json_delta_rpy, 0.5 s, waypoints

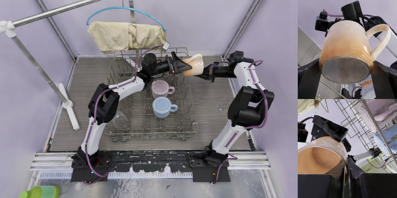R 389 -246 240, 34 87 -37, -56 -12 -82, 6. L 399 -191 275, 22 -97 13, -54 -1 84, 86. Camera -112 -6 856, 50 1 -87, -1 -100 -1

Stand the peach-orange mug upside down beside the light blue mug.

{"right": {"position": {"x": -5.9, "y": -5.3, "z": -0.1}, "rotation": {"roll": 0.1, "pitch": 0.6, "yaw": 0.6}, "grip": 0.41}, "left": {"position": {"x": -0.2, "y": -0.3, "z": -2.3}, "rotation": {"roll": 0.2, "pitch": 0.1, "yaw": 0.2}, "grip": 0.50}}
